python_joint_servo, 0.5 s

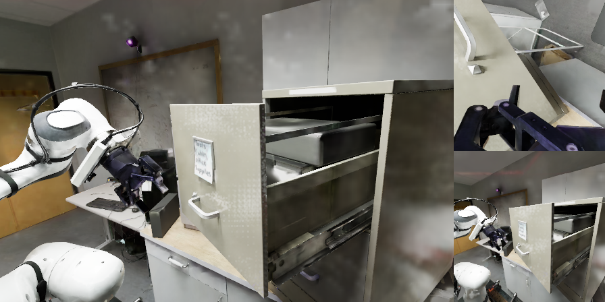R joints 14 -79 8 -154 -37 76 -9, 171 -114 502, 16 -67 -72, -20 70 -69, 87. Camera -171 -572 756, 81 54 -23, 55 -83 -5
arm.servo_j([0.245, -1.377, 0.132, -2.692, -0.653, 1.334, -0.162])
arm.gripper.move(0.087)

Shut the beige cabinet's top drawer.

arm.servo_j([0.240, -1.341, 0.085, -2.684, -0.716, 1.398, -0.161])
arm.gripper.move(0.088)
